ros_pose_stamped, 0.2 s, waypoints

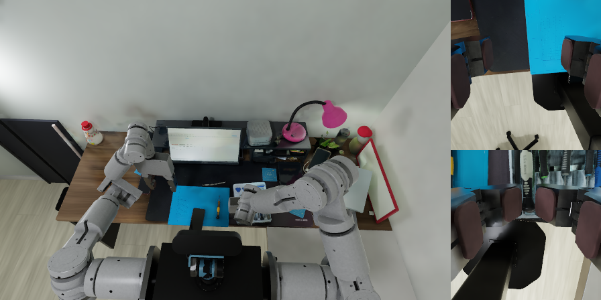R 368 -121 69, 17 2 -99, 5 -100 -1, 19. L 439 270 207, 0 0 -100, -13 -99 0, 94. Camera -104 -39 1334, 57 1 -82, 3 -100 1
right_pose: {position: {x: 0.3677, y: -0.1214, z: 0.0691}, orientation: {x: -0.996, y: -0.025, z: -0.086, w: 0.008}}
right_gripper: {position: 0.0186}
left_pose: {position: {x: 0.4393, y: 0.2699, z: 0.2067}, orientation: {x: 0.998, y: -0.066, z: -0.002, w: 0.001}}
left_gripper: {position: 0.0942}

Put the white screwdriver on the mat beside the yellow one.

right_pose: {position: {x: 0.3679, y: -0.0993, z: 0.0671}, orientation: {x: -0.996, y: -0.030, z: -0.085, w: 0.009}}
right_gripper: {position: 0.0178}
left_pose: {position: {x: 0.4394, y: 0.2708, z: 0.2067}, orientation: {x: 0.998, y: -0.069, z: 0.002, w: -0.002}}
left_gripper: {position: 0.0971}
